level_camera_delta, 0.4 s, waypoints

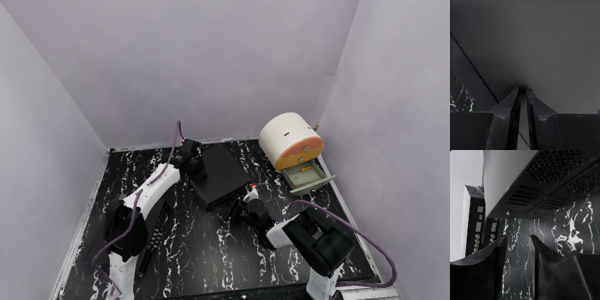R -39 807 378, -71 30 64, 50 86 15, 27. L -113 764 515, 21 82 53, 95 -30 9, 8. Camera 873, -2 76 65, 100 3 0

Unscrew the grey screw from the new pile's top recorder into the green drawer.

R497487505505500503500 L498504504501501497499
